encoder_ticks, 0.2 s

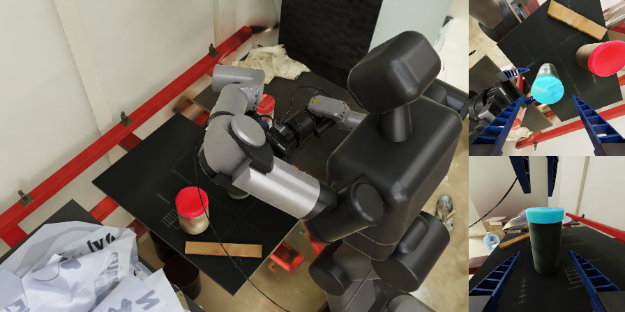R joints -16 -21 15 -90 77 -61 3, 358 47 89, 18 98 -10, 98 -18 0, 102. L joints 54 162 75 -99 -58 -72 62, 368 103 212, 0 0 -100, 50 87 0, 101. Camera -157 756 1295, 38 -46 -80, -77 -64 0
1868,1809,2217,1024,2929,1354,2087,102,2662,3893,2904,923,1389,1229,2753,101

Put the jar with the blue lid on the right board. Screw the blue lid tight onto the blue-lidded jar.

1857,1822,2229,1034,2939,1367,2088,102,2670,3898,2898,919,1381,1244,2748,102
